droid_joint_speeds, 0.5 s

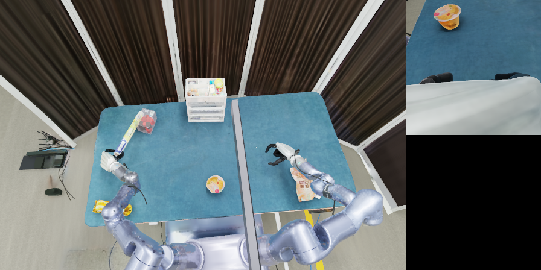R joints 19 -70 34 -82 -101 16 35, 409 -297 114, -7 78 -63, 99 -1 -12, 59, tips -4 87 124, -14 135 140, -22 84 85, -38 77 76, -54 79 68. L joints -38 -101 -46 -43 4 47 13, 533 474 65, 74 -35 -57, 36 93 -11, 36, tips -6 90 117, 8 121 141, 19 82 84, 32 76 70, 49 80 63. Camera -8 56 1256, 45 -3 -89, -9 -100 -1

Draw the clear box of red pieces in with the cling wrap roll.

[0.00, 0.00, 0.00, 0.00, 0.00, 0.00, 0.00, 0.38, 0.000, 0.000, 0.000, 0.000, 0.000, 0.000, 0.000, 0.000, 0.000, 0.000, 0.000, 0.000, 0.000, 0.000, 0.000, 0.23, 0.09, 0.14, 0.02, 1.02, -0.60, -0.62, 1.00, 0.000, 0.000, 0.000, 0.000, 0.000, 0.000, 0.000, 0.000, 0.000, 0.000, 0.000, 0.000, 0.000, 0.000, 0.000]
